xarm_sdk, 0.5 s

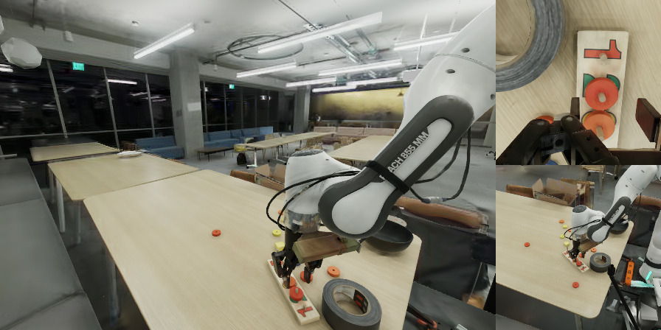R 414 168 62, 0 0 -100, 48 88 0, 52. Camera 201 562 488, 68 -69 -25, -71 -70 -1
arm.set_servo_cartesian([414.1, 168.3, 62.2, -179.9, -0.2, 151.2])
arm.set_gripper_position(527)

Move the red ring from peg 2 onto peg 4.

arm.set_servo_cartesian([413.1, 166.1, 62.1, -180.3, 0.1, 151.0])
arm.set_gripper_position(522)
